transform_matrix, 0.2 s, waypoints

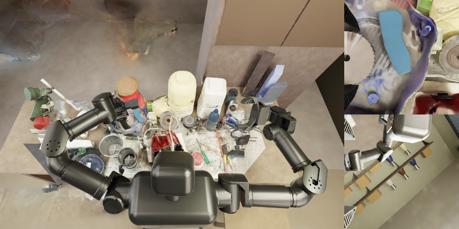R 282 -260 559, -16 95 28, 64 -11 76, 94. L 443 271 184, 5 -16 -99, -97 -24 -1, 82. Camera -88 2 1229, 49 0 -87, -1 -100 0
right matrix: -0.755 0.635 -0.164 0.282 -0.302 -0.114 0.947 -0.260 0.582 0.764 0.277 0.559; gripper: 0.094
left matrix: 0.234 -0.971 0.048 0.443 -0.958 -0.238 -0.160 0.271 0.166 -0.008 -0.986 0.184; gripper: 0.082

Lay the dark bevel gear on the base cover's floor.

right matrix: -0.755 0.635 -0.164 0.282 -0.302 -0.113 0.947 -0.260 0.583 0.764 0.277 0.559
left matrix: 0.234 -0.972 0.038 0.442 -0.957 -0.237 -0.167 0.270 0.171 0.003 -0.985 0.180; gripper: 0.094
